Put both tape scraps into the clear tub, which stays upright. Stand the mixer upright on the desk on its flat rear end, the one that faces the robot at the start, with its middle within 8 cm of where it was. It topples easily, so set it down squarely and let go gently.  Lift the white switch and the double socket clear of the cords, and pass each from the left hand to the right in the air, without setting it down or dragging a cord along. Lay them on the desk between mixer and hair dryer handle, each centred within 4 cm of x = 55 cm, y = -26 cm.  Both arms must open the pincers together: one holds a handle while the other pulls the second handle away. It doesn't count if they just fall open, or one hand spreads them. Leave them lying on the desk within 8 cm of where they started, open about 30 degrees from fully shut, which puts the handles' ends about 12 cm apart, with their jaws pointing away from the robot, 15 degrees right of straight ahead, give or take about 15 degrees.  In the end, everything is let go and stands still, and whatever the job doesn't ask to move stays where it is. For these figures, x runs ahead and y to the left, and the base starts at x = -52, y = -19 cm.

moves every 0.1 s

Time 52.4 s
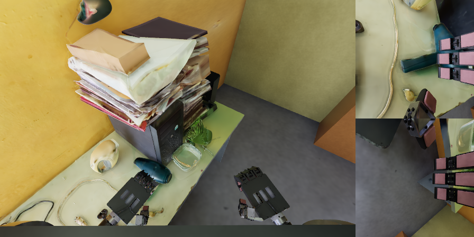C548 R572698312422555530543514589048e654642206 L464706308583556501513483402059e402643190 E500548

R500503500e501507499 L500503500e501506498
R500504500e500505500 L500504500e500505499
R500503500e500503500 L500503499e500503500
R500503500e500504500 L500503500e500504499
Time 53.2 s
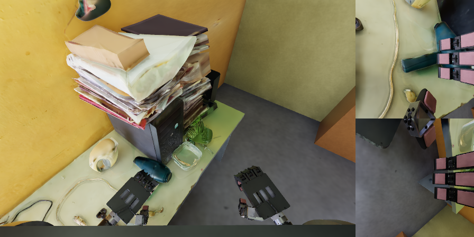C549 R571698314422554530544514589048e653643207 L462706310583556501513483402059e401644192 E500548

R500503500e500503500 L500503500e500503500
R500503500e500504500 L500503500e500504500
R500503500e500505500 L500503500e500505499
R500502500e501505499 L500503500e501505499
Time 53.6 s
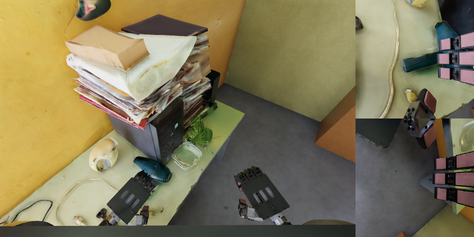C549 R571699314422555530544514589048e653643207 L462707310583556501512483402059e401645192 E500548

R499502500e501506499 L500503500e501506498
R500503500e500504500 L500503500e500504499
Re500502500 Le500502500
Re500501500 Le500501499
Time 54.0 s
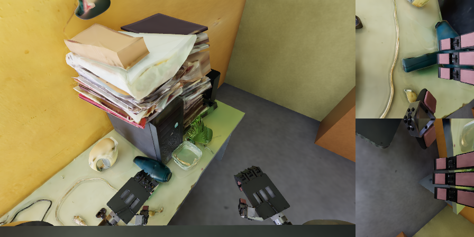C548 R572697315422555530544514589048e654642208 L463706311583556501513483402059e402644193 E500548

Re500502500 Le500501499
Re500502500 Le500501499
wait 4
B497504502
B494508505
B491512507
B489515508
B488517509
B488518510
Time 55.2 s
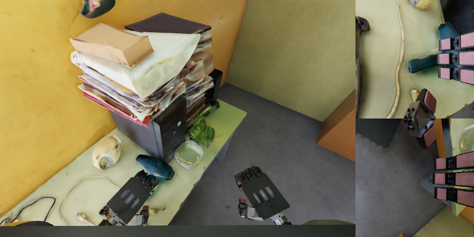C548 R569697315422555530544514589048e651641208 L460705311583556501512483402059e399643194 E500548

B488519510
B488519511
B488519511
B488519511
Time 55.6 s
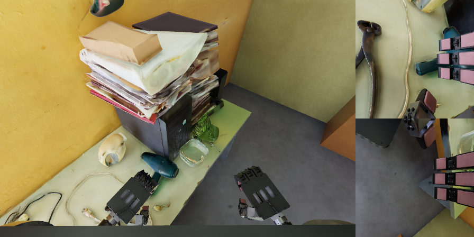C548 R569694313422555530543514589048e651638206 L460702308583556501513483402059e399640191 E500548

B489519511
B489519511
B489519511
B489519511
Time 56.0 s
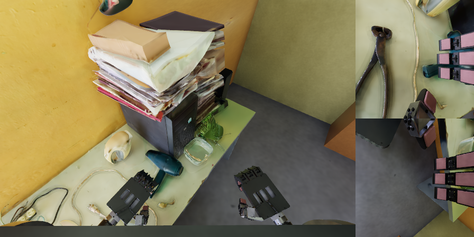C547 R570697317422555531545514588048e650641210 L461705314583556500511483402059e398643197 E500548

B489520511
B489520511
B488520511
B488520511
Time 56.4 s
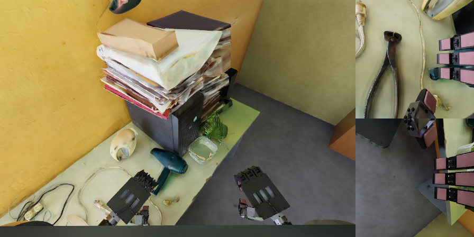C548 R572697313421555529543514589048e654642207 L463705308583556501513483402059e402643190 E500548

B488519511
B489519511
B489519510
B489519511
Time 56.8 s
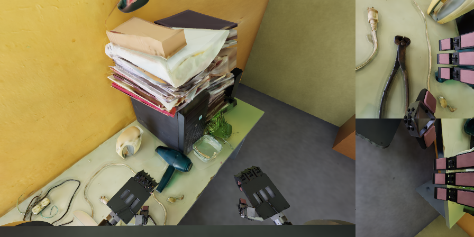C548 R572696315422555530544514589048e654641208 L463704311583556501512483402059e402642194 E500548

B489519511
B489519511
B489519511
B489520511
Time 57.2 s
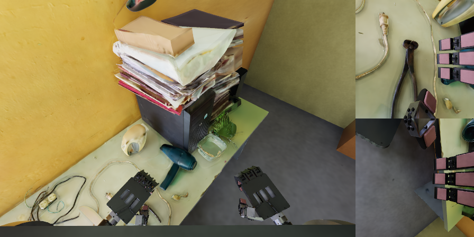C548 R573694314421555529543514589048e656639208 L465703310583556501513483402059e404640192 E500548

B489520511
B489520511
B489520511
B489519511
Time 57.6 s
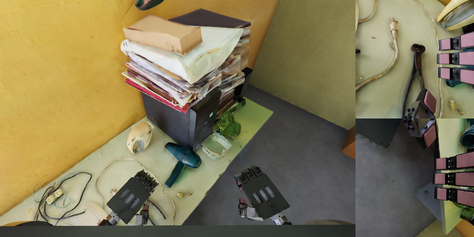C548 R572700312422555530544514589048e653644205 L463708309583556501512483402059e402646191 E500548

B489519510
B488519511
B488519511
B488519511
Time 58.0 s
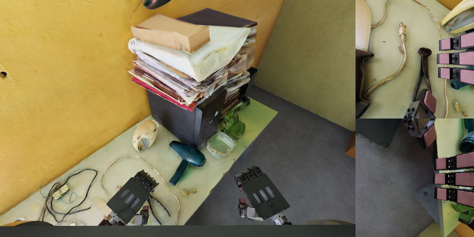C548 R572694317422555530544514589048e654639210 L464702313583556501513483402059e402640195 E500548

B488519511
B488519511
B488519511
B488518511
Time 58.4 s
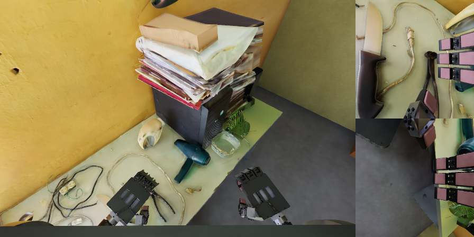C547 R574694316422555530544514589048e655639209 L465703312583556501512483402059e403640194 E500548

B488518511
B488518510
B487518510
B487518511
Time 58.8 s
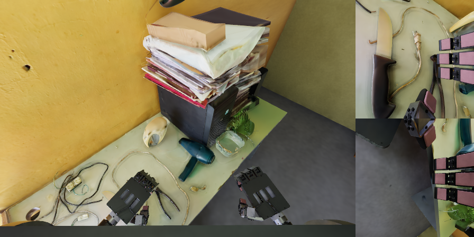C548 R573699317421555529543514589048e656644211 L464708312583556502514483402060e404646194 E500548

B487518511
B487518511
B486518511
B486517511
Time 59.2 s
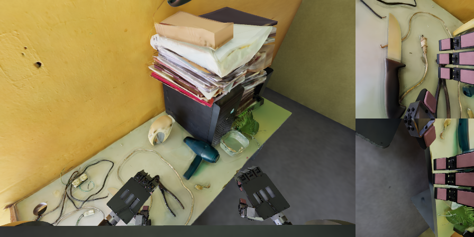C548 R571697316422555530543514589048e653642209 L462705312583556501513483402060e401643194 E500548

B486517511
B485517511
B485517511
B485517511
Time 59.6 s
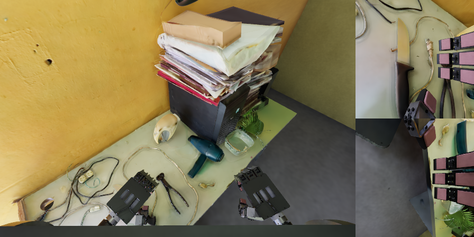C548 R568699313421555529543514589048e651644207 L460707308583556501513483402060e399645190 E500548

B485517511
B485517511
B485516511
B485516510
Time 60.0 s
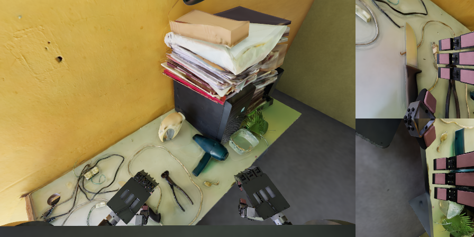C548 R573697314422555530543514589048e654641208 L464705310583556501513483402060e403643192 E500548

B485516511
B485517511
B485517511
B485517511
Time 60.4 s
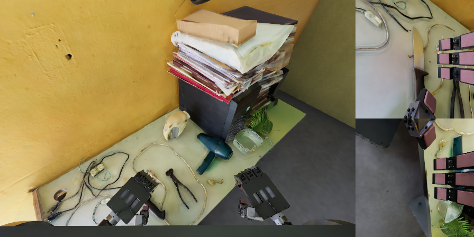C549 R575698311422555530543514589048e656643204 L466706307583556501513483402060e405644189 E500548

B485517511
B485517511
B485517511
B485517511
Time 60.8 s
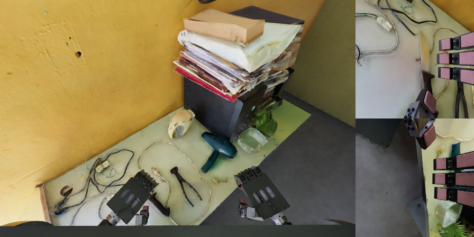C548 R570698312422555530544514589048e652643205 L462707308583556501512483402060e400644190 E500548

B484517511
B484517511
B487513508
B491509506
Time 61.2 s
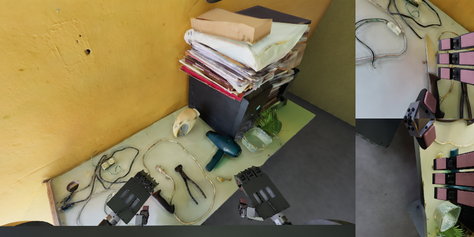C548 R570697313422555530544514589048e652642206 L461706309583556501513483402060e400643191 E500548

B494505504
B496502502
hold
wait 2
R489508523500504502500
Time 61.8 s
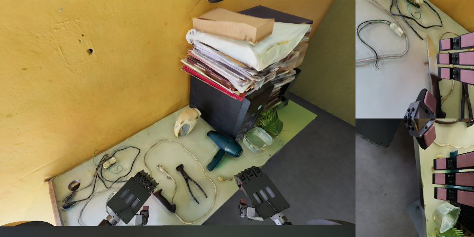C548 R573700313422554530544514589048e654645207 L465707307583556501513483402060e405645188 E500548

R478515547500507504500
R473515556501508505500
R473515556501508505500
R479523541500505503500
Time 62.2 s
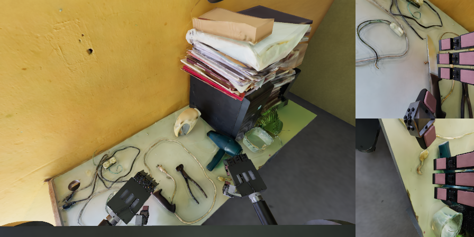C548 R563707335422549539552517583048e637654221 L465707306583556502513483402060e405645188 E500548

R486531526500503502500
R493519512
R498504503
hold
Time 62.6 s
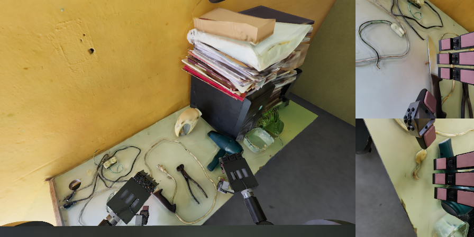C548 R561713339422548541554518582048e633656228 L465707307583556501513483402060e405645188 E500548

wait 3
R501513500500497499500
R502525501500493499500
R502523501500494499500
R502517501500496499500
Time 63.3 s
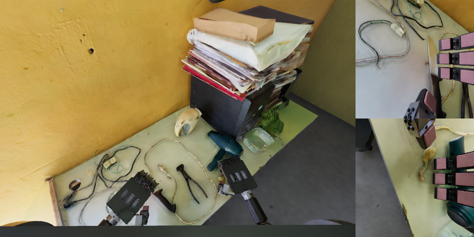C548 R561721339420548535548518586047e635656233 L465707307583556501513483402060e405645188 E500548

R501513501e491502498
R500511500e487503493
R500507498
R500502499
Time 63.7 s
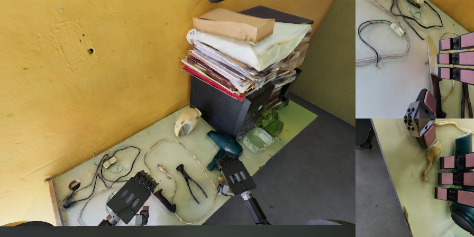C548 R561724340420549534547517587048e632656232 L465707307583556501513483402060e405645188 E500548

R500501500500500500492
R499502500500500500492e492501493
R499501500500500500492e491502492
R500501499500500500491
